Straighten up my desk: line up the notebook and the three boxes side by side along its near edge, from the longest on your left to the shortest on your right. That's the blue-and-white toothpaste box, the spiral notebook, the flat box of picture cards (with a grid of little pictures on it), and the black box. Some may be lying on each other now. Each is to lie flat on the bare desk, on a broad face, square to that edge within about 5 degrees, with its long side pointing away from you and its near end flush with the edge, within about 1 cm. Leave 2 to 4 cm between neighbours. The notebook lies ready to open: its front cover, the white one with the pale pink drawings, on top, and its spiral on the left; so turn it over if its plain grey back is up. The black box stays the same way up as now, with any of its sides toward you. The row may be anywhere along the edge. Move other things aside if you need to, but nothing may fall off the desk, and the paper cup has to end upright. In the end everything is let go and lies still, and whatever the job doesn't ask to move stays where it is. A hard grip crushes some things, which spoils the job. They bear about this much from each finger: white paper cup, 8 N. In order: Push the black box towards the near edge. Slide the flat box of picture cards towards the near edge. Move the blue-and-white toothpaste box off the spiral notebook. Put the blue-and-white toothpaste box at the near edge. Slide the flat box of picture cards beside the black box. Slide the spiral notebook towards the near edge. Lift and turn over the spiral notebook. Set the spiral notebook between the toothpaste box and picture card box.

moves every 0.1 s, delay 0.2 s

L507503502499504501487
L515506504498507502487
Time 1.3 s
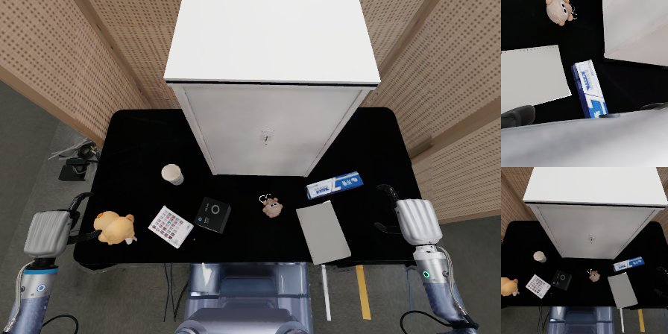C568 R592654279456581539504459591096e616581203 L390653274528583548486454588095e373586199

L525511507496512503494
L530514509494516504500
L520509506496511503500
L519510506497510503500
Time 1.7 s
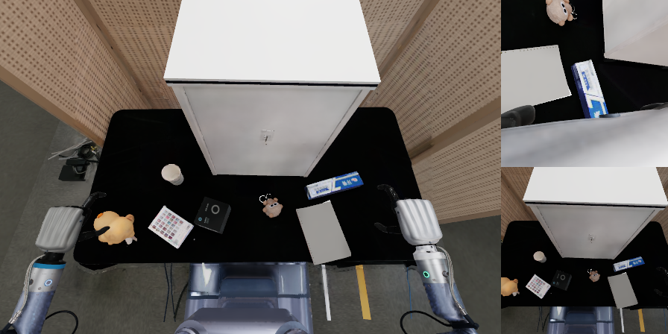C568 R592654279456581539504459591096e616581203 L399657277532586539502459591084e373585203

L525515507496513504500
L523512506497511503500
L522512506496511503500
L527516508495513504500
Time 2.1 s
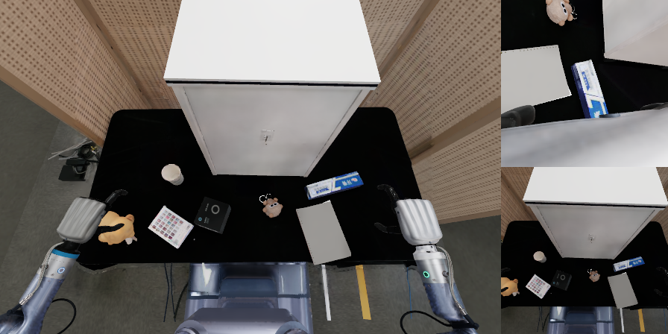C568 R592654279456581539504459591096e616581203 L407661279533589530517463591084e374585209

L522512506497511503500
L522513505496511503500
L526517507495514504500
L523512507497511503500
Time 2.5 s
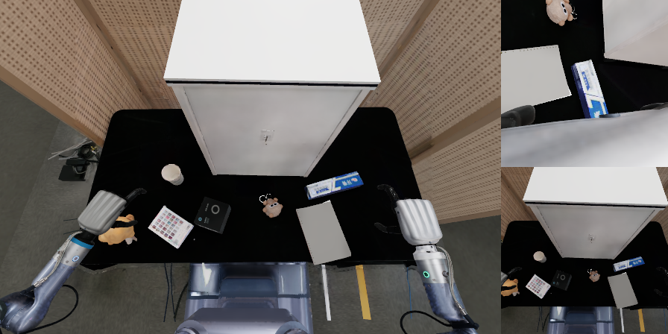C568 R592654279456581539504459591096e616581203 L414666282533592521531468590084e375585215

L522513506497511503500
L527517507495514504500
L522513506496511503500
L522513506497511503500
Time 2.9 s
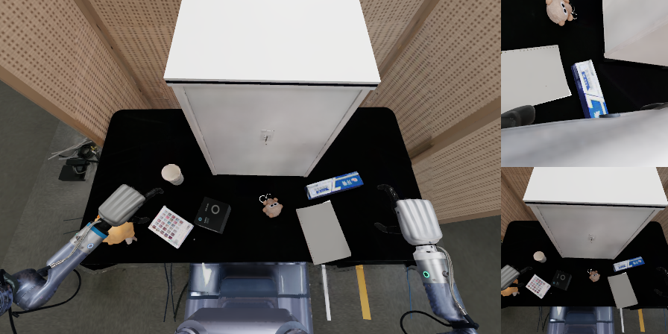C568 R592654279456581539504459591096e616581203 L426673285531595508550477584084e378586224

L526517507496514504500
L523512506497511503500
L522512506497511504500
L526517507495514504500
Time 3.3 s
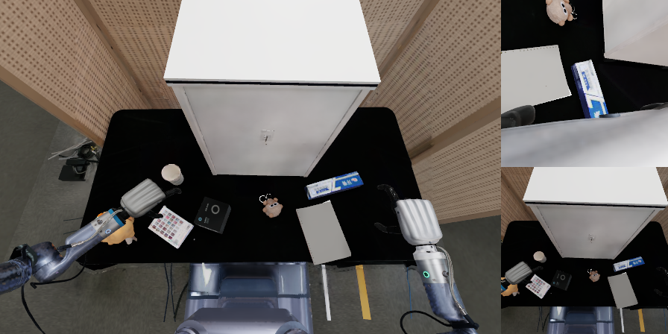C568 R592654279456581539504459591096e616581203 L433677287528596500561482577084e382588232

L523512506497511503500
L522514506497511504500
L525518506495514504500
L523513506497512503500
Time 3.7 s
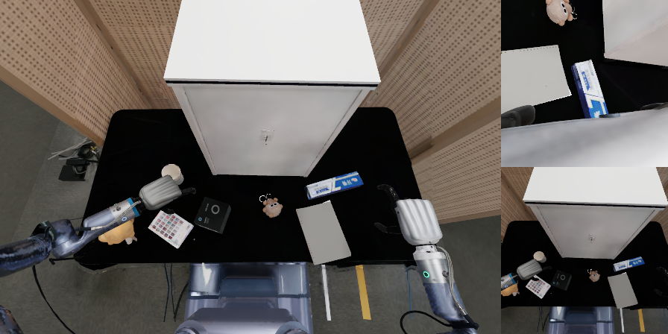C568 R592654279456581539504459591096e616581203 L442683290523597490573489567084e388590240

L519512504498510503500
L517512504498509503500
L517511504498509502500
L514509503498507502500
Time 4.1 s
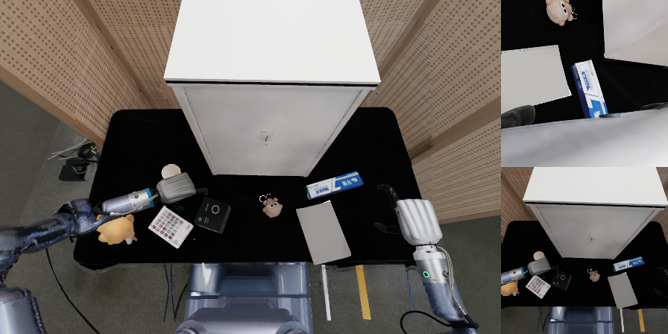C568 R592654279456581539504459591096e616581203 L450688293517597482583496556084e396594248

L510507502499505502500
L508506500499504501500
L506506500499503500500
L507506500499503500500
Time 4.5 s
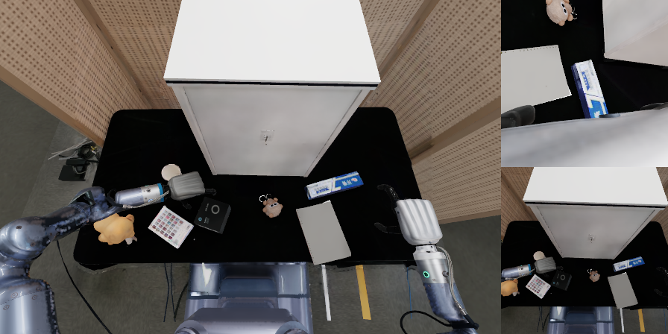C568 R592654279456581539504459591096e616581203 L455692294513597479587499549084e402598252

L506506501499503501500
L506505501500503501500
L506505500500503501500
L504503499
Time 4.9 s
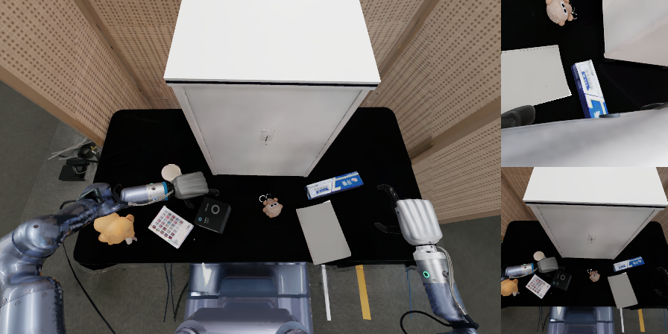C568 R592654279456581539504459591096e616581203 L457694295512597477589500546084e405601253

hold
hold
hold
L501510498
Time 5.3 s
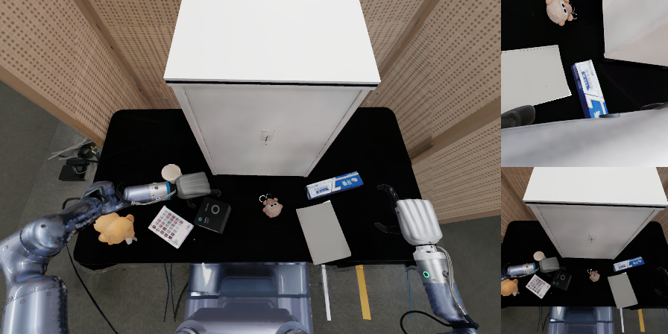C568 R592654279456581539504459591096e616581203 L458695295510597477590501545084e407603253

L502521496
L502521493
L502515494
L503507494
L505503491
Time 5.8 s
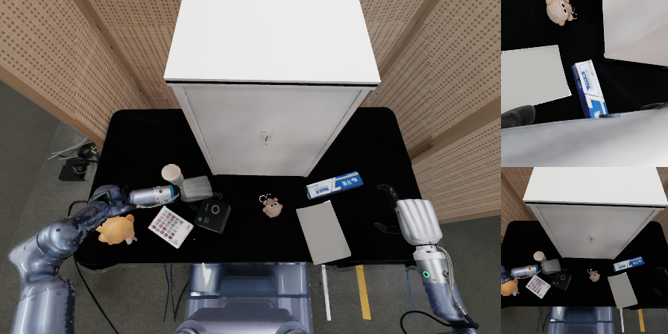C568 R592654279456581539504459591096e616581203 L459702294510597477590501544084e408608253

L510500489500497499500
L514500487500495499500
L518500481498494499500
L519500481499493500500
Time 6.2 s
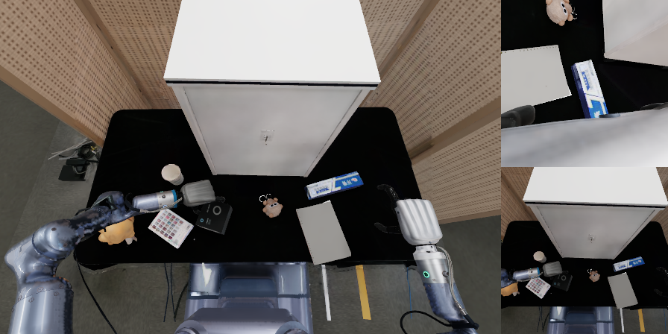C568 R592654279456581539504459591096e616581203 L462703290511597478589500545084e407607252

L521499481499492500500
L522499480498492500500
L522500481498493500500
L522500482498493499500
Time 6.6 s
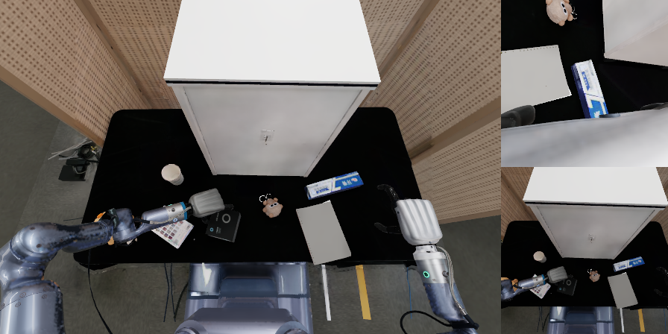C568 R592654279456581539504459591096e616581203 L472703281513597479584501554084e402605249

L524500481498492499500
L525500480498492499500
L526500480497492498500
L525500482497492498500
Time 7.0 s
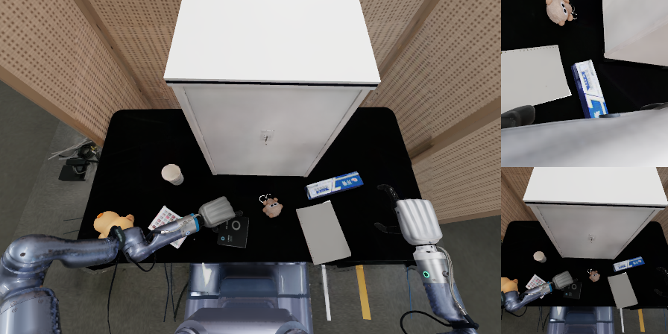C568 R592654279456581539504459591096e616581203 L480703275513597481580500560084e398609245

L516500488497495499500
L514500489497496499500
L514500492499496500500
L517499488498496498500
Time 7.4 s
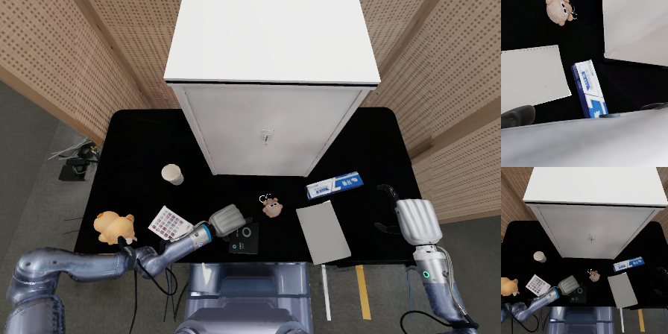C568 R592654279456581539504459591096e616581203 L488703270515597482575501566084e398618240

L511499493499497499500
L509500494
L509500495499499500500
L509500495
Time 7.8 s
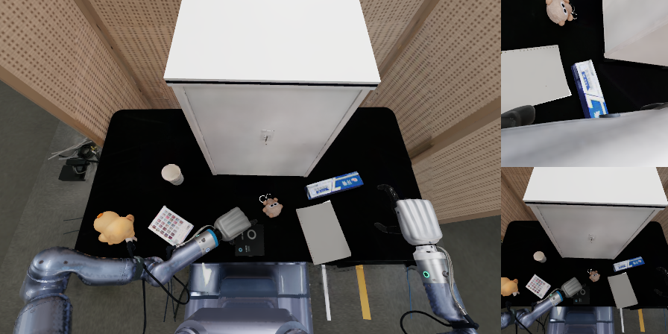C568 R592654279456581539504459591096e616581203 L493703267517597482572501569084e401620241

L508500495499499499500
L507500495
L507500495500499500500
L506500496
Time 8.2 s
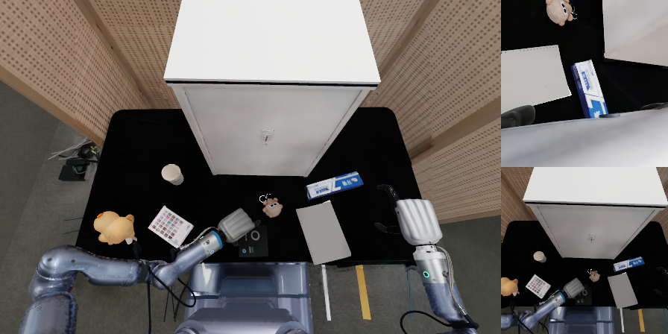C568 R592654279456581539504459591096e616581203 L496703266518597481571500570084e403622241

L504500496
L501500498
L501501498
L501501498
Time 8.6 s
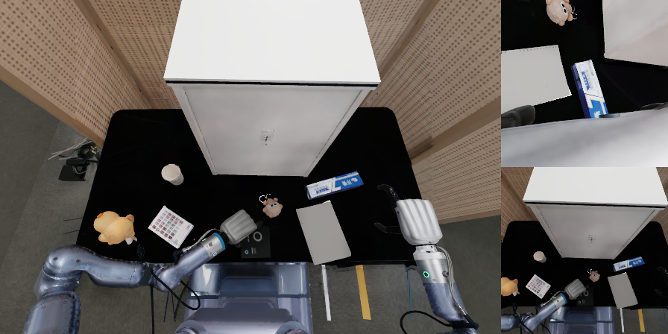C568 R592654279456581539504459591096e616581203 L498703265518597482571500571084e405623242

L501500498
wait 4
L506501497
L512501495
L511500495
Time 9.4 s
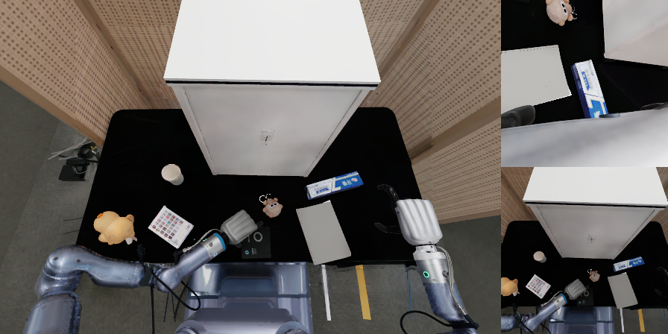C568 R592654279456581539504459591096e616581203 L498703265517597482571501571084e405623242

L509499497
L508499498
L509499498
L508499498
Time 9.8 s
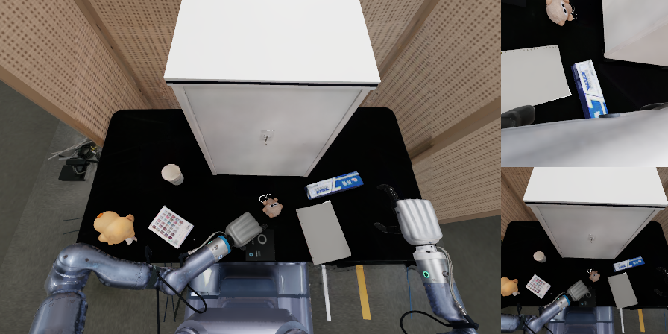C568 R592654279456581539504459591096e616581203 L502703263517597481571501570084e408625242

L508499499
L507499499
L506499499
L504499501
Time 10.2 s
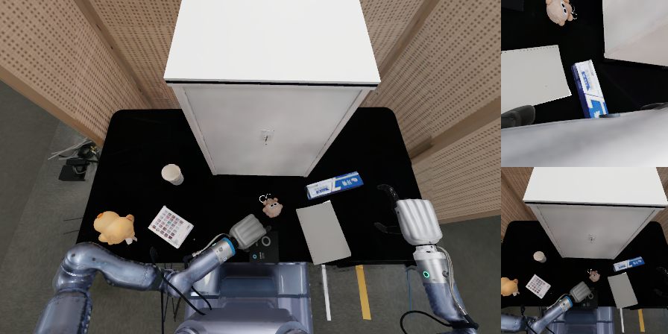C568 R592654279456581539504459591096e616581203 L505703261517597481571501570084e411626243

L502499502
L500499502
L500499502
L500499503
